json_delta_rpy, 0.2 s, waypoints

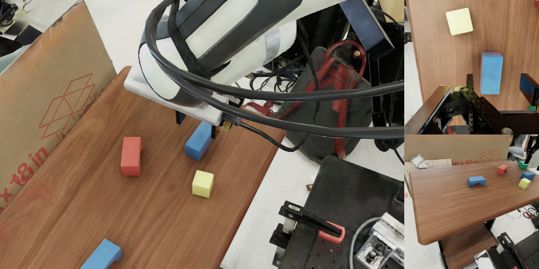R 539 -146 68, 1 1 -100, 100 1 1, 60. Camera 299 291 707, 28 -53 -80, -88 -47 0

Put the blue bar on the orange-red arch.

{"arm": {"position": {"x": 1.0, "y": -7.5, "z": -2.1}, "rotation": {"roll": -0.2, "pitch": 0.7, "yaw": -1.9}, "grip": 0.68}}
